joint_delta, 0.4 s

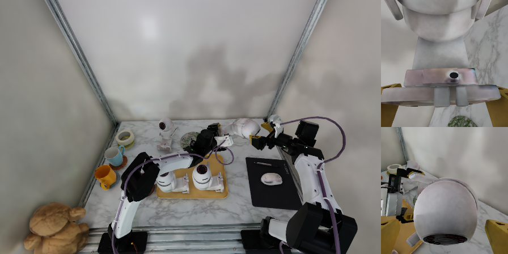R joints -22 72 62 -21 -60 -31, 359 -296 311, 73 63 -26, 66 -75 5, 93. L joints -48 123 89 21 -8 53, 435 -160 212, 73 -64 -22, -52 -33 -79, 88. Camera -116 -2 841, 69 1 -72, -1 -100 -2

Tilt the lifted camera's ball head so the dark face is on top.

R523525492545520526501 L498503501495494498459
